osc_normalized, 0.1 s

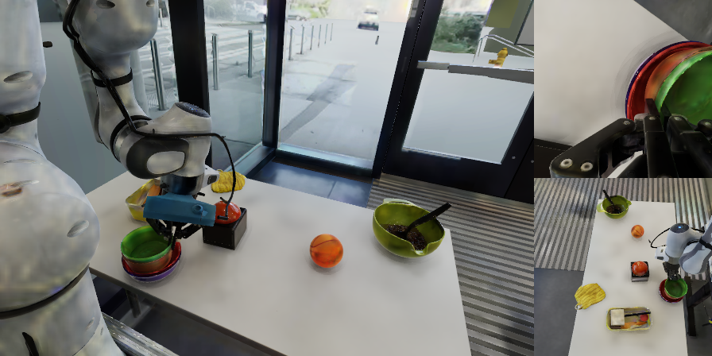R 305 88 86, -12 19 -97, -49 84 23, 5. Camera -116 -325 599, 80 32 -50, 39 -92 3

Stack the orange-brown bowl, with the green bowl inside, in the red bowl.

[0.000, 0.000, -0.010, 0.002, -0.003, -0.001, 1.00]
